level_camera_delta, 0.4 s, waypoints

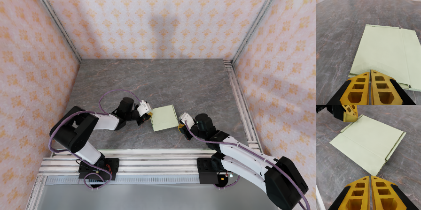R 127 789 306, -61 64 47, 62 1 79, 0. L -43 798 388, 77 54 34, 40 1 -92, 0. Camera 851, 0 87 49, 100 0 0

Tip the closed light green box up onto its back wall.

R496507514504502501500 L500500500500500500500
